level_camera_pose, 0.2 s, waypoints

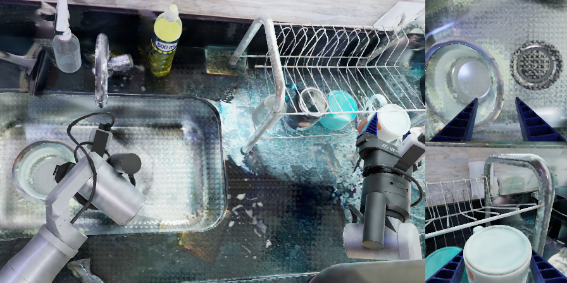R 578 729 340, 33 10 94, 94 -1 -33, 73. L -78 956 229, -21 93 31, 95 27 -16, 51. Camera 1031, 22 92 33, 97 -23 0
R645682335533510594594499467073 L480739307479593531595527484051

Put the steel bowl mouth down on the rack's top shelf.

R647683342535509593594498465062 L478744309479593531594528482050
